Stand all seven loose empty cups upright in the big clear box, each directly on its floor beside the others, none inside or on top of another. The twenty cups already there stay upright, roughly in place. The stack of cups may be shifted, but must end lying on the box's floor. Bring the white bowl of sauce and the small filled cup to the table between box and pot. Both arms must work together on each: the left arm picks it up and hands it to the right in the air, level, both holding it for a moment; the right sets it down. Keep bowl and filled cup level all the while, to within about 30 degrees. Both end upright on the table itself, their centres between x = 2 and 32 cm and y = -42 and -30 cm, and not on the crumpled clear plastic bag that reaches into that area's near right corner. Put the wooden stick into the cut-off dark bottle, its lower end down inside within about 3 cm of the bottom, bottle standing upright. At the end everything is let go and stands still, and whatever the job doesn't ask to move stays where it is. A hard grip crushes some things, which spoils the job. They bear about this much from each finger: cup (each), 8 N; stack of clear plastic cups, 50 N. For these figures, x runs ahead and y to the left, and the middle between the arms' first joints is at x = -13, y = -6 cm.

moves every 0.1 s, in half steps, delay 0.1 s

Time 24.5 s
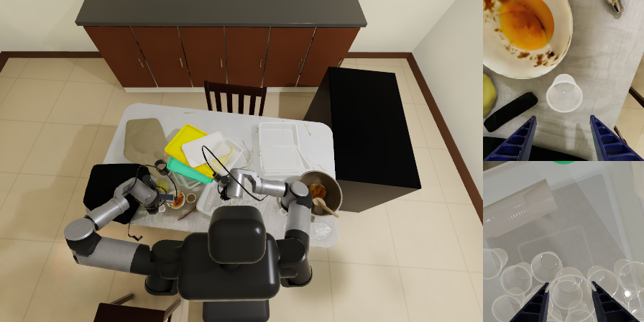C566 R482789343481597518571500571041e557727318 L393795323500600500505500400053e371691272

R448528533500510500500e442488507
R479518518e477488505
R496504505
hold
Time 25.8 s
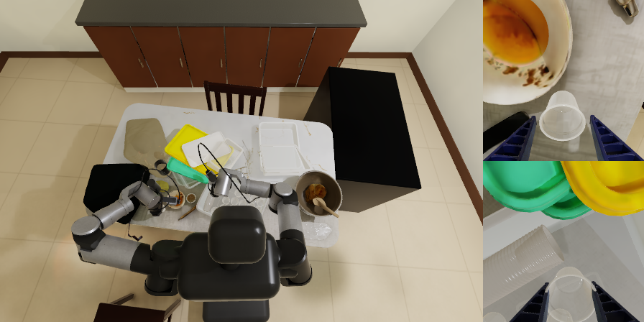C566 R475805347482596519574500567041e545731317 L394807322501600500505500400051e372698275

R501520498499500497506 L497514501501500503487
R501506498501500498506 L497504501501500503490
L498500499500500500495
hold
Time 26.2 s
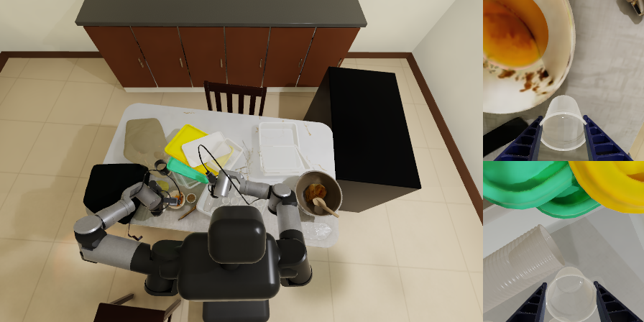C566 R474808347482597519574500567046e545732316 L394809322500600501505501400040e372699275

hold
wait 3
R502484501 L498478499
R502466501 L498456499
R497438503 L502424507
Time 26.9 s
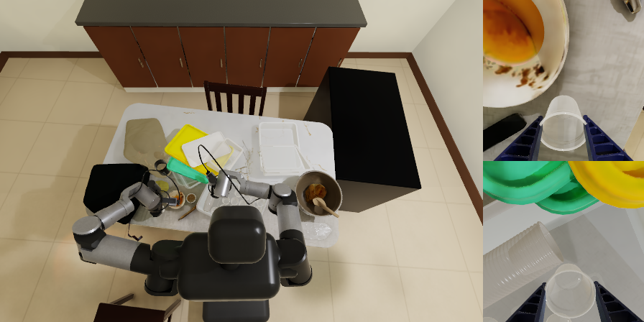C566 R475805347483597519574499567046e545731317 L393805321500600500506500400040e372696274

R496422501 L504404506
R495428502 L504416508
R496440501 L502438505
R497466501e502474511 L502468505
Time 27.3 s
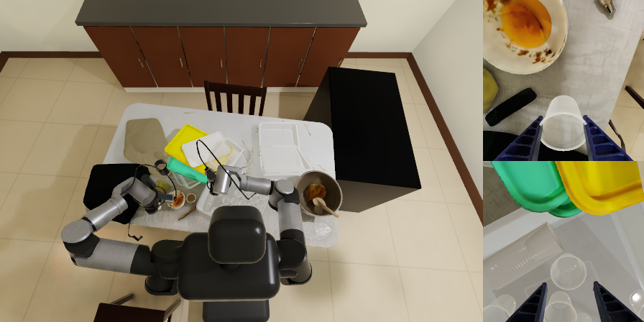C566 R475791347483597519574499567046e546726319 L394788321500600500506500400040e372688271

R497488503e502482507 L502490505
hold
L504498501
L503498503
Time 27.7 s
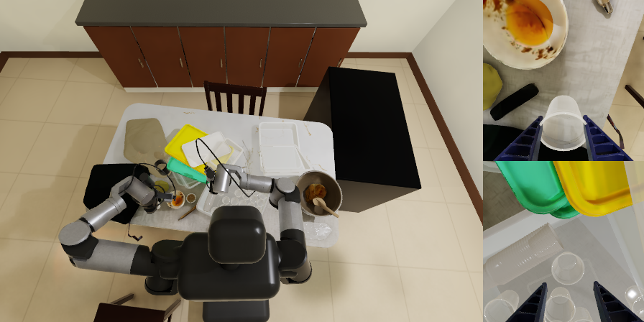C566 R475789347483597520574500567046e548723320 L394787322500600500505500400040e372688271

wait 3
R519500490497506501500 L525500507500504500500
R536500481497514501500 L547500512500508500500
R568502469496522499500 L586498520501514498500
R590502462496528499500 L612498525500518500500
R605502461496532499500 L630498529501520498500
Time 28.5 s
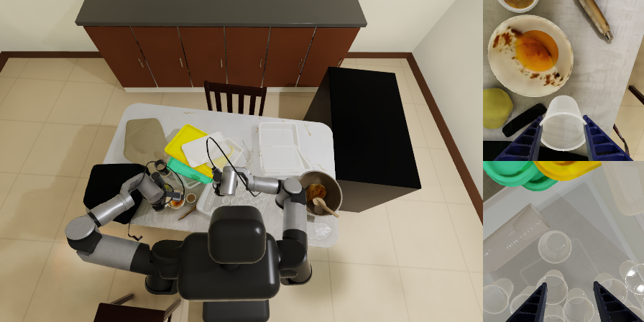C566 R489789342487597520585501553046e558724319 L410787325499600500497500400040e375695280

R607502462496532499500e597492477 L629498531501520498500
R611502463494534500506e599482472 L629498531500522500500
R611502461494534500506 L627498530500520500500e572568589
R611502461496534499505 L627498530500518500500e585560583
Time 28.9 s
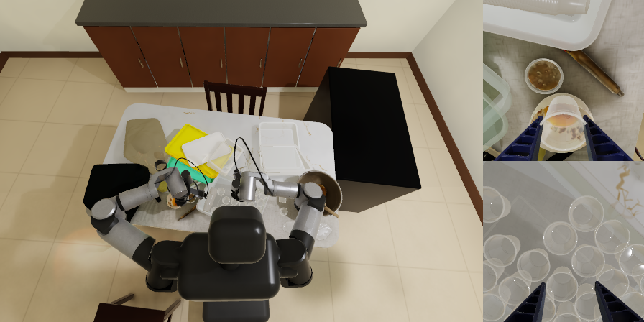C566 R513790335492598519596502529051e578722312 L437787332499600500482500402040e387707298

R610502460496534499500 L627500532501518498500
R611504461494534498500 L627500532500520500500
R611502463494534500500e588458431 L625500530500518500500
R611502463496536501500e582450423 L624500533502518501500
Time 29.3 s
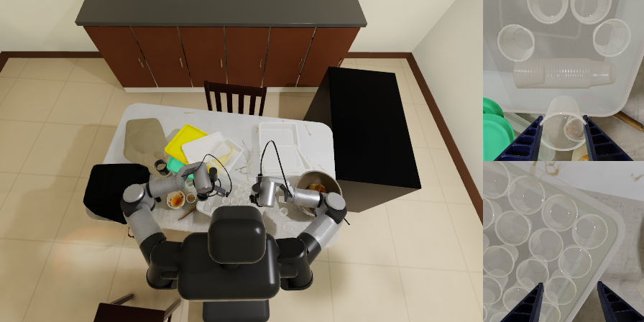C566 R537790327498599517600502502053e597717299 L465787338501600500468500405040e408715314

R613502464496536499500 L620500534501516503500
R607510462494532498500 L610508548499516502500e618488533
R601516466496530499500 L600516565500518500500e616484520
R573522473496518499500 L565524557500508500500
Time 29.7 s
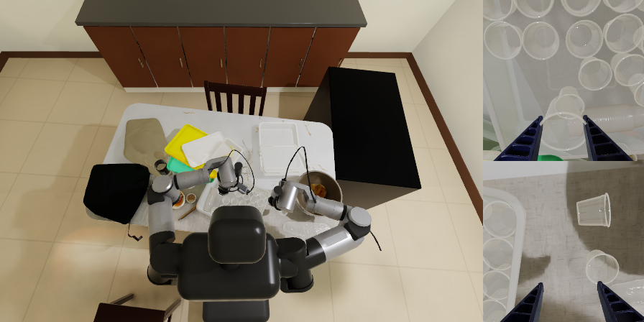C566 R559792321503599514597501477053e610706284 L490789348500600500454500411040e430716321

R549524481 L539530539
R522514491 L513522522
R508506494 L504506508
hold
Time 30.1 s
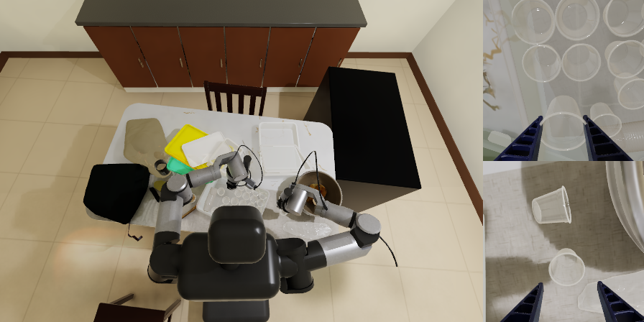C566 R566795318504599513597500475053e613702278 L495792352500600500454500411040e441716321

hold
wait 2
R498514499 L501518498
R498526499 L503536499
R497538497 L501544496
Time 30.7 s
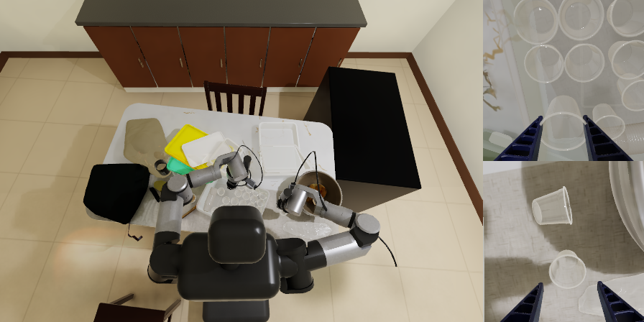C566 R565797318504599513597500476053e613704278 L495796353500600500454501411040e441717321

R496546499 L499542497
R499542497 L499538497
R501534498 L498536499
R501528498500500500495 L498534499
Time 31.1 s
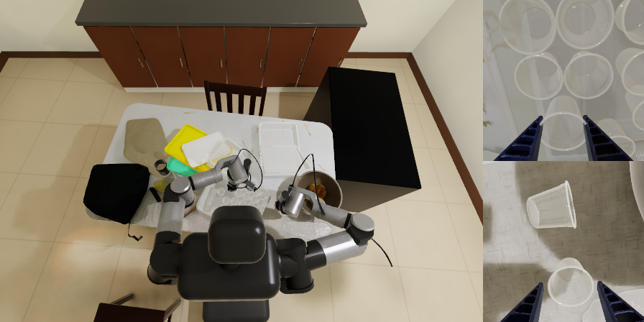C566 R565806318504599513597500475053e612710279 L496803353500600500454500411040e443721320

R501528498500500500495 L496534499
R501516498500500500487 L497520497500500500507
R501504498500500500490 L499508497499500502507
R500500500500500500495 Le501492503
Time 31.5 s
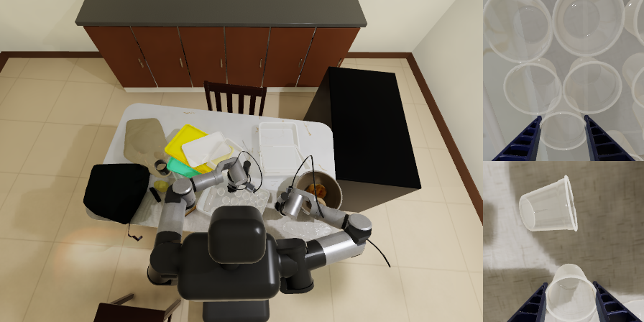C566 R565809318503599514597500475041e612712279 L495808352500600500454500411046e443723319

hold
L497498503
L495500502
hold
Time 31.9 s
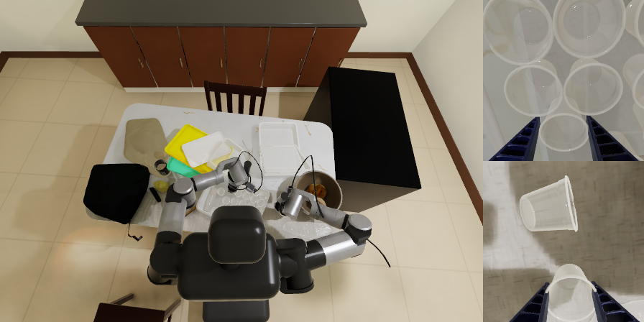C566 R565809318503599514597500475041e612712279 L495808353500600500454500411046e444722319

hold
R500478500 L500482500
R500456500 L500464500
R497424508 L501440503
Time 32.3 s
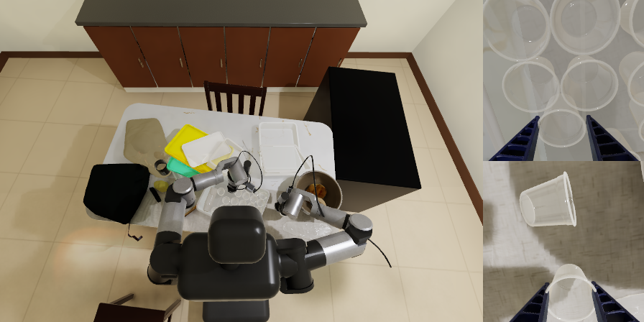C566 R565805317503599513597500475041e612708279 L495804352499600500454499411046e443720320

R494402506 L502426501
R492416510 L503432503
R493438508 L504444501
R496468505 L502468501
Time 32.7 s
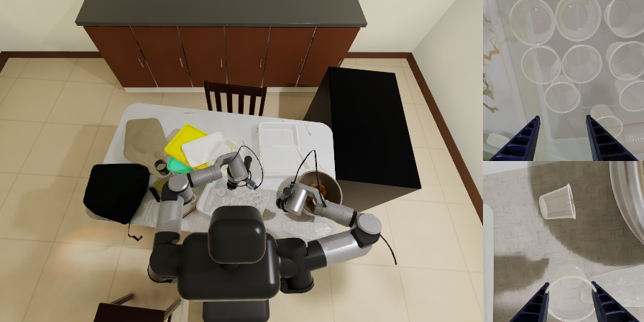C566 R563789318503599513597500475041e613700278 L495791352499600500454499411046e441715321

R500488506 L501488503
hold
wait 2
R476498507500490500500 L482498485501490498500
R452498509500482500500 L464498470499480496500
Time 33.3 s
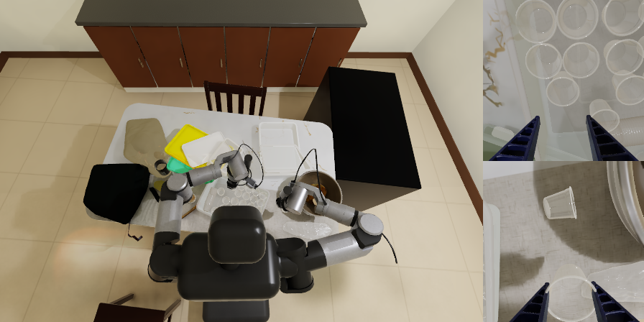C566 R562787319503599513598500478041e611702282 L494789351500600500458501409046e436714321

R412500515502470501500 L430502452497466490500
R385500519502460501500 L407502439496454488500
R368500519499454502500 L388504450496450488493
R371500522500454500500 L384502463496450486493
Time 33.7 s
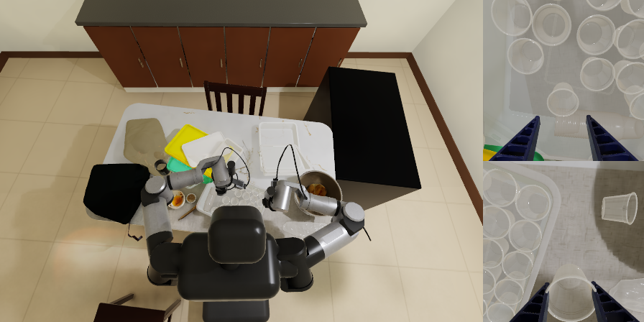C566 R540787322499599513600500505041e600713297 L475789342508600500489501401044e414714316

R370500524502454501500 L376500477496448486494
R371502522500454500500 L377502482496448488500
R371502522500456500500 L376502492496448488495e398490411
R371502522502456501500e383484560 L375502498496448488500e413486405
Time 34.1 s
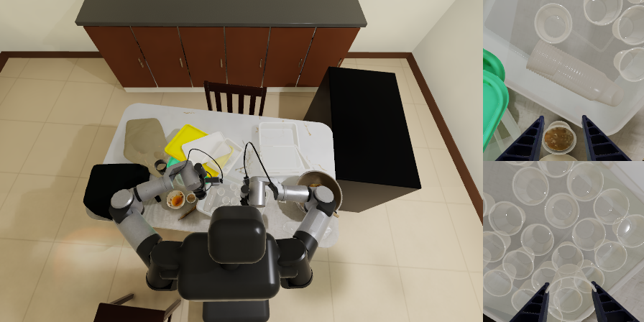C566 R512788326494599512592501539041e577720313 L448789339517599502528497404036e389711300

R373502523501456498500e382474551 L373502504496446488495
R374500525501456498500 L371500505498444489500
R376506522500458500500 L372502508498446489500
R380512521500460500500 L375502506498448489500
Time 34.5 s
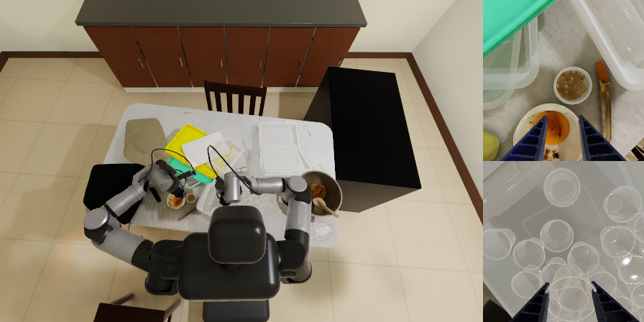C566 R484788330490599510573501568041e553719321 L422789340524597508563490423032e375705283

R412520515501478498500 L401502505498458493500
R443526512 L427502504497470497500e491492471
R474518508 L467502503499486497500e496504488
R492506504 L489502502
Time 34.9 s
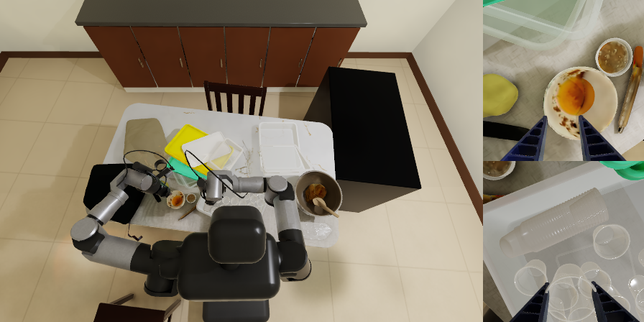C566 R471792332490599509566500575041e539719321 L407789341526596512578487439032e372701276

hold
Re503490503
Re503490503
hold
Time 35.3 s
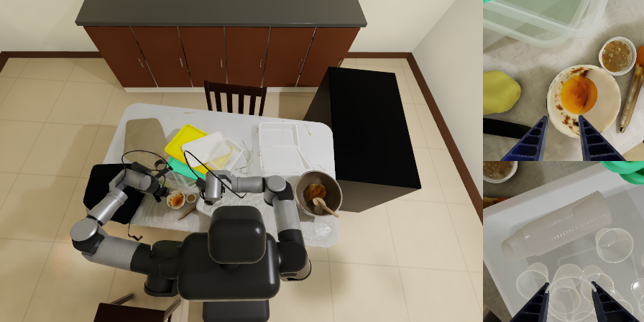C566 R471792332490599509566500575041e538718321 L407789341526596512578487439032e372701275

hold
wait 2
R500518500
R498536499499498502500
R501546498
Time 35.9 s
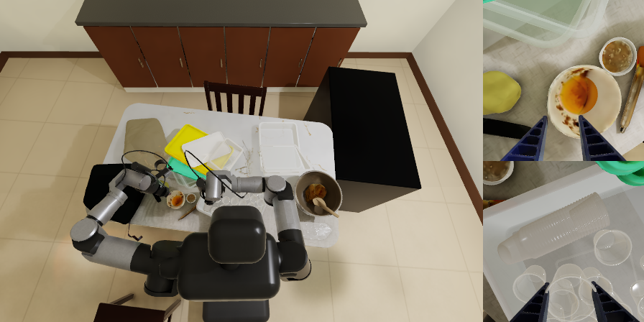C566 R471795333489599509566500575041e538719321 L407789341526596512578487439032e372701275

R501544498
R499540497
R499536496
R499534496
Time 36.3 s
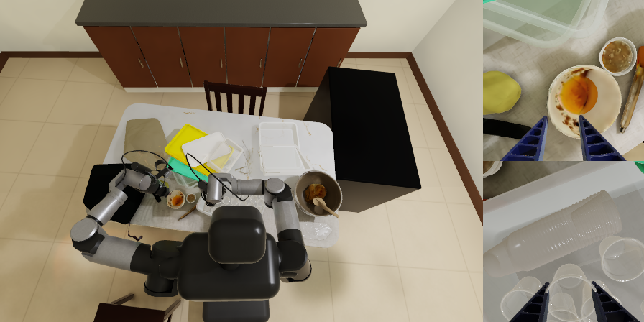C566 R471804333489599509566500575041e538723320 L407789341526596512578487439032e372701275

R499534497
R499520497500498500506
R499508497500498500506
hold
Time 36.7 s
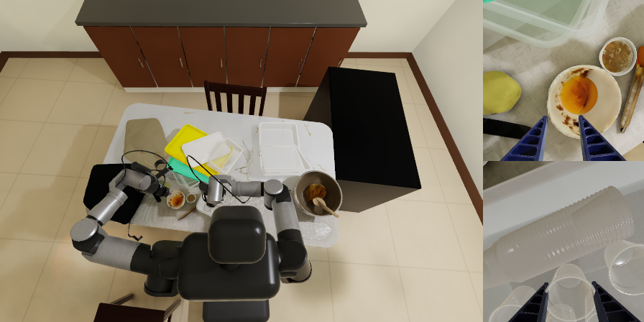C566 R471808333489599509566500576045e537725319 L407789341526596512578487439032e372701275

hold
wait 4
R500482500
R500462500
R506432502501494498500
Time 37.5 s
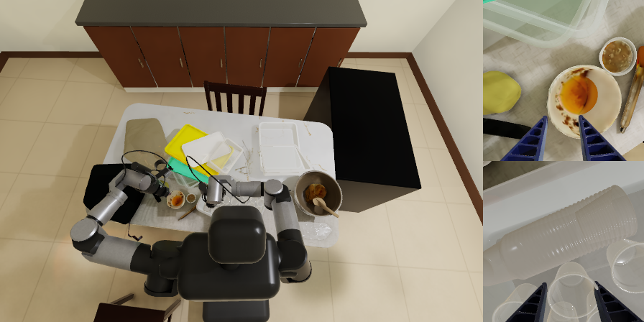C566 R471805332489599509565501576046e538723320 L407789341526596512578487439032e372701275

R510414501499488496500
R551426505498482493500e536450519
R593446507497476490500
R620474509498476489505
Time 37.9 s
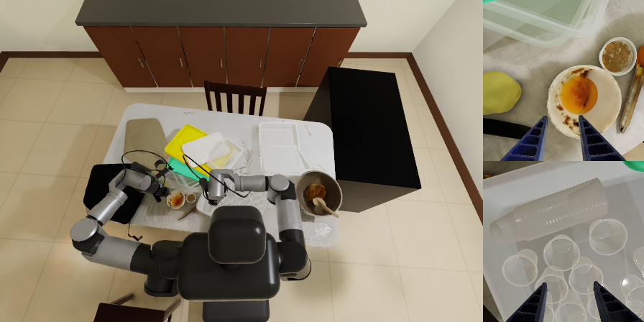C566 R482791333494600505554499584046e546716322 L407789341526596512578487439032e372701275

R620492502497478490505
R626502498495480490500
R628502499495480490500
R627502501497478490500
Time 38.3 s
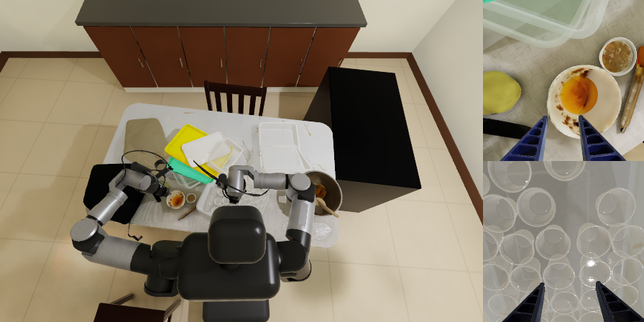C566 R508790334500600503539498592050e566711320 L407789341526596512578487439032e372701275

R625502500496478492500
R625502500494480492505
R625502500495480490505
R625502500495480490500
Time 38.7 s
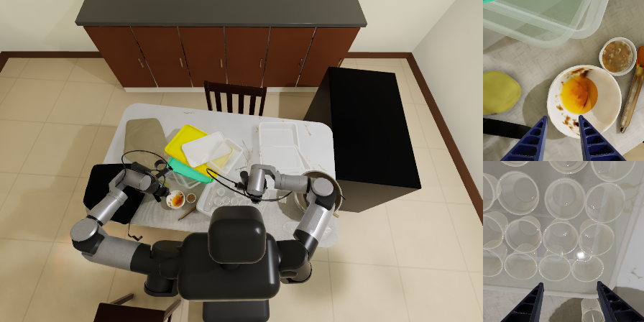C566 R535790335507600500523498597054e584707313 L407789341526596512578487439032e372701275

R625502500497480490500
R621510500496482492500
R615518498496484492500
R585526500498492495500
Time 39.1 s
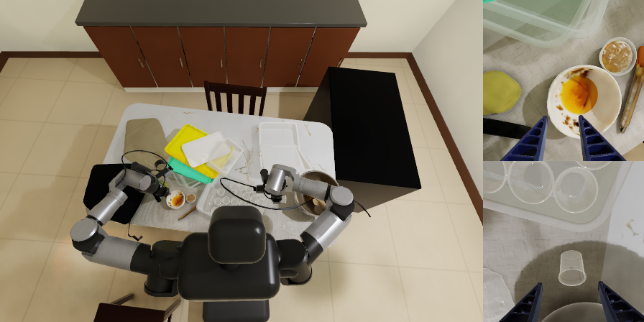C566 R560792335513599499507500600054e597703303 L407789341526596512578487439032e372701275

R554530498
R524518498
R509504499
hold
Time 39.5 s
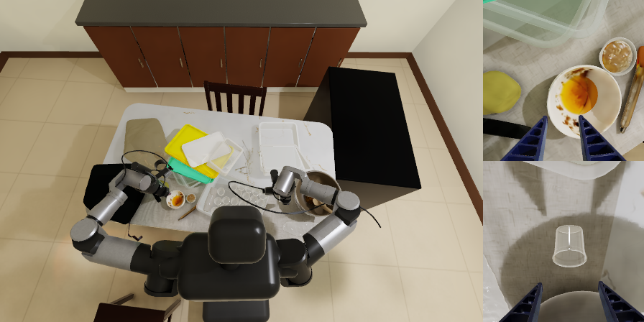C566 R567796335514599499507500600054e601703299 L407789341526596512578487439032e372701275

hold
R500518500
R502536501501500503500
R504544495
R505544498
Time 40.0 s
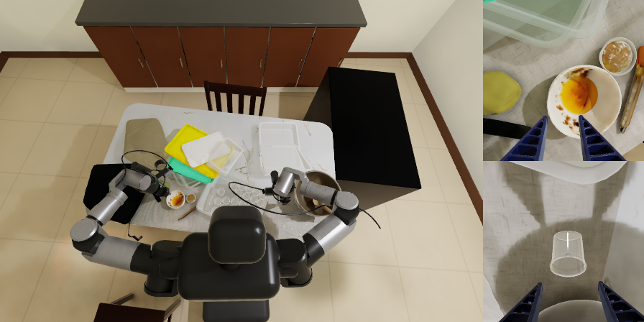C566 R567802336513599500507500600054e601705299 L407789341526596512578487439032e372701275

R503542499
R505538498
R505536498499502502495
R505536498499502502495
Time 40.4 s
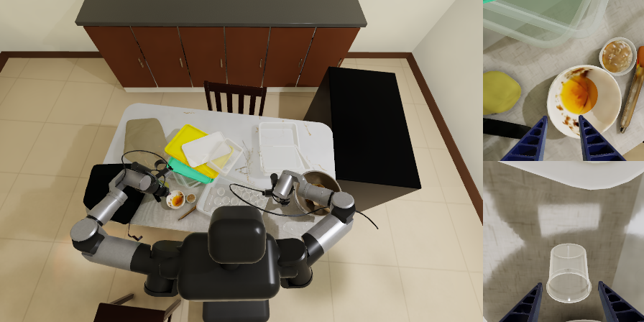C566 R568810335512599499507500600053e600709300 L407789341526596512578487439032e372701275

R503520499500500500486
R501506498498500499488
R500500500500500500494
hold
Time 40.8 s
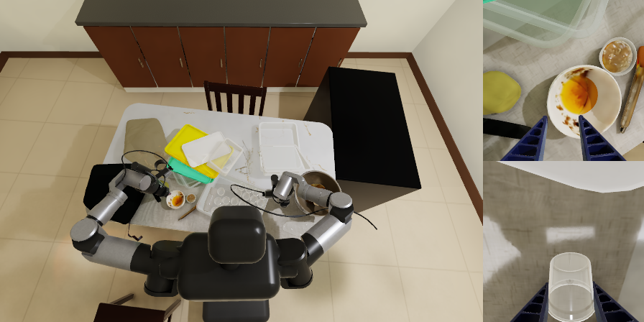C566 R568813335512599499507500600040e599711300 L407789341526596512578487439032e372701275

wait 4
R492488499500504500500
R482474496500508500500
R471478492500530500500
R469488487500554500500
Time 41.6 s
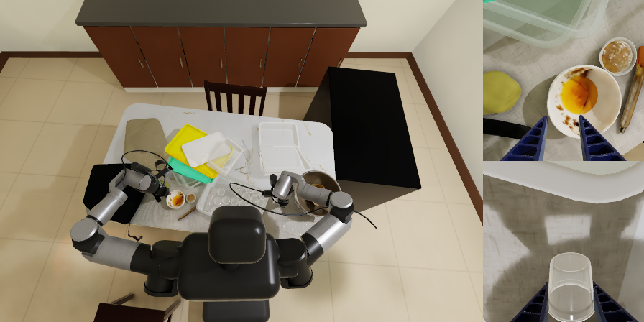C566 R565810334512599497520500598040e599711300 L407789341526596512578487439032e372701275

R475496487500568500500
R486498491500578500500e494526498
R489502490500580500500e501528492
R488504487499580502500
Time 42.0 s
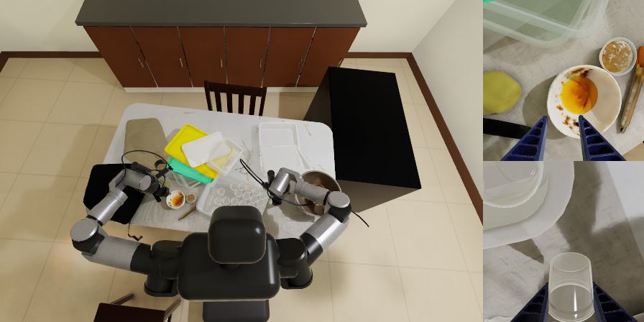C566 R561809331509599492570499571040e598714301 L407789341526596512578487439032e372701275

R488504485499580502500
R489504483500580500500
R490504481500580500500
R489504483499580502500
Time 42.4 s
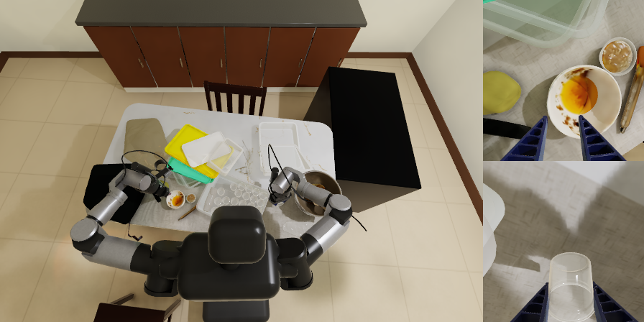C566 R559810328502599489599500517040e599716299 L407789341526596512578487439032e372701275

R495502490499544502500
R499500497500508500500e503510492
Re499510497
R496500499
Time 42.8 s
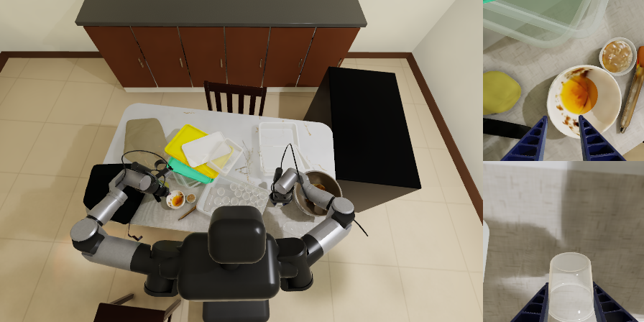C566 R558810326500599488600500498039e601717296 L407789341526596512578487439032e372701275

hold
hold
R499512497
R499522497
R501516498498500499509
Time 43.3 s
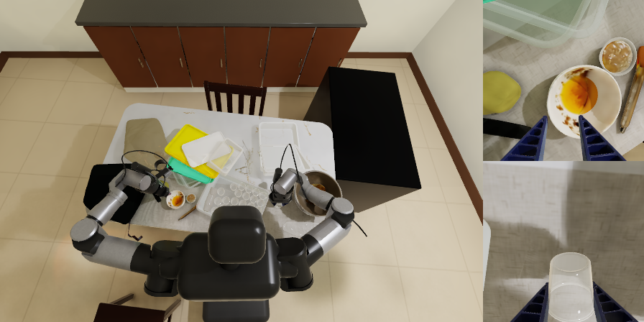C566 R558812326500599488600500498039e600718296 L407789341526596512578487439032e372701275

R500504500500500500509
R500500500500500500505
hold
hold
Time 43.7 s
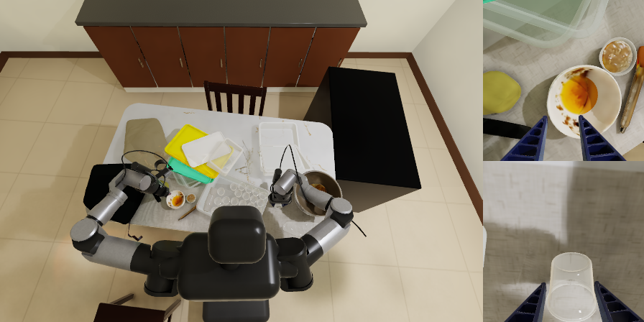C566 R558813326500599488600500498047e602717294 L407789341526596512578487439032e372701275

hold
R501492492519500500500
R502484482536500500500
R496486475540496500500
R491492482544496501500
R492494480546496502500
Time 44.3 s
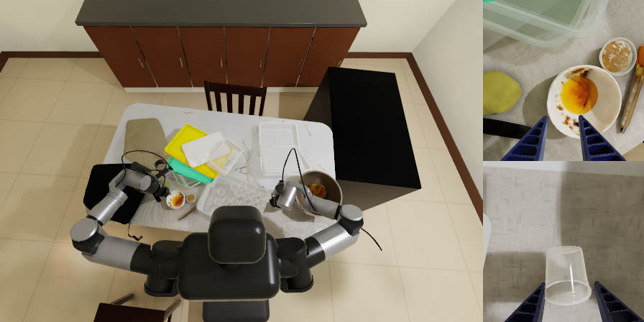C566 R559810326501598521600500497047e608714285 L407789341526596512578487439032e372701275

R495494479547498500500
R493496478547498500505
R495498477546498502505
R495498477546500502500
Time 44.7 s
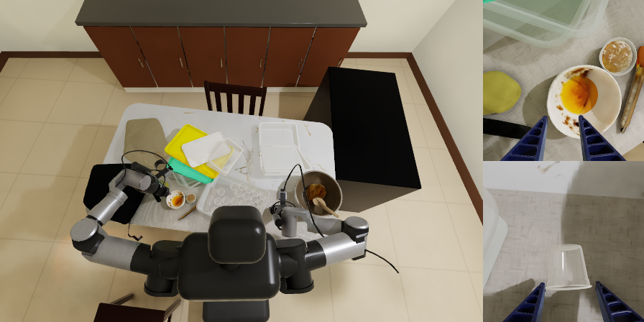C566 R559808325501582557600500498052e612717272 L407789341526596512578487439032e372701275

R495500477547500500500e497560412
R497500478549500500500e489564407
R504502476549502498500
R504504476549502498505
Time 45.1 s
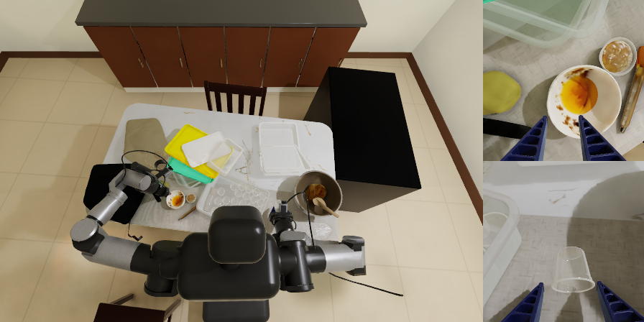C566 R558805324501555584600500499052e610728257 L407789341526596512578487439032e372701275

R504504478549502498505
R505508485525502496500
R505512491
hold
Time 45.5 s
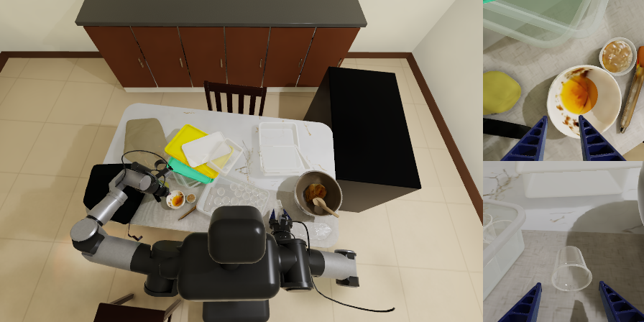C566 R558806321502536593600500498056e606736248 L407789341526596512578487439032e372701275

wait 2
R503512516504494501500
R503522533508490501500
R505520540507494498492
R501518539503498499492
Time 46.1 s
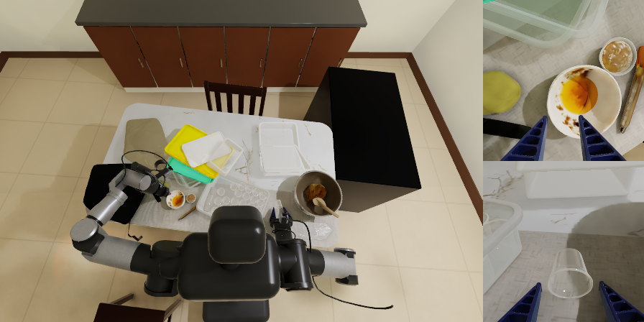C566 R559809326498533594600500502053e606737250 L407789341526596512578487439032e372701275

R499508521500500500485
R500500506500500500489
R497500501500500500495
hold
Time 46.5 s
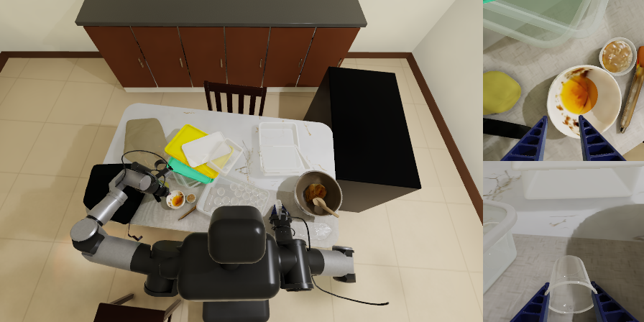C566 R559810329498533594600500502040e606738252 L407789341526596512578487439032e372701275

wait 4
R501480503
R501460504
R498440518500500500500
R494432528496500501500
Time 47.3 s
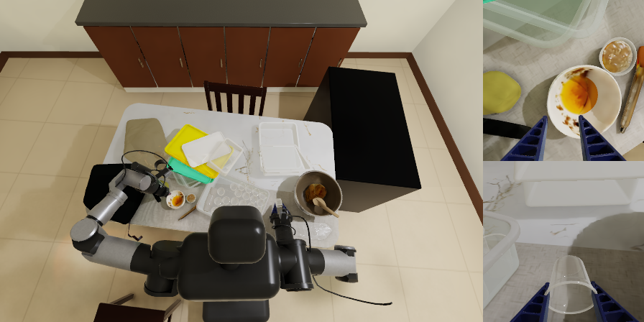C566 R559804330499534594600499502040e608734254 L407789341526596512578487439032e372701275

R488424551493500502500
R483422566490500503500
R483432560
R487448542497498501500
